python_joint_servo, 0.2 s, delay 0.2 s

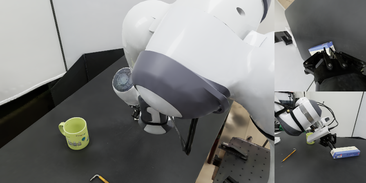R joints 40 40 -57 -139 -27 174 25, 492 -244 96, 9 -59 -80, 9 81 -58, 20. Camera 147 381 751, 42 -66 -63, -85 -53 0
arm.servo_j([0.698, 0.691, -0.993, -2.420, -0.479, 3.040, 0.428])
arm.gripper.move(0.020)

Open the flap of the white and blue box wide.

arm.servo_j([0.460, 0.514, -0.765, -2.390, -0.259, 2.871, 0.439])
